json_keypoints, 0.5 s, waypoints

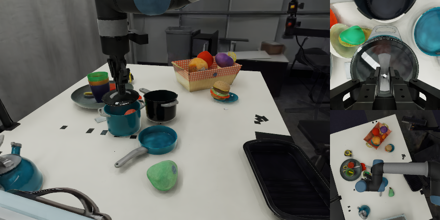R 766 -152 144, 1 0 -100, -67 75 0, 12. Camera 507 404 403, 19 -85 -49, -98 -21 -1
{"arm": {"points": [765.6, -152.0, 264.0, 776.9, -163.9, 144.1, 755.8, -140.2, 144.0]}}

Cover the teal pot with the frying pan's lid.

{"arm": {"points": [765.3, -154.1, 259.8, 772.1, -161.3, 139.8, 758.8, -146.3, 139.8]}}
